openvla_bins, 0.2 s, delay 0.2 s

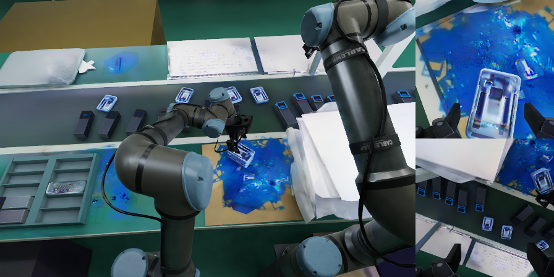R 363 -285 787, 3 27 96, -90 42 -9, 88. L 157 33 1122, 39 65 65, -41 76 -51, 88. Camera 1047, -2 -57 -82

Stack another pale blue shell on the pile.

128 128 128 128 128 128 254 128 112 143 129 109 114 255
